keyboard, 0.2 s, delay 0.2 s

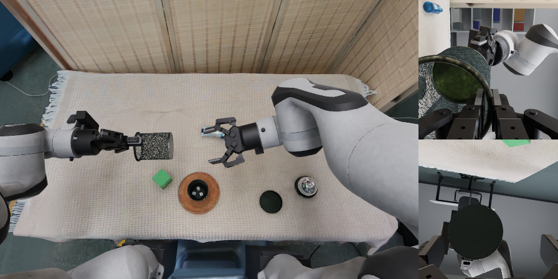R -9 639 235, -95 29 -12, 17 14 -98, 85. L -219 598 236, 100 5 4, 5 -100 2, 6. Camera 876, -1 93 37, 100 1 0

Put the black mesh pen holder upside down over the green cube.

R> a15 r6 w3 k1 e1 j3 L> x6
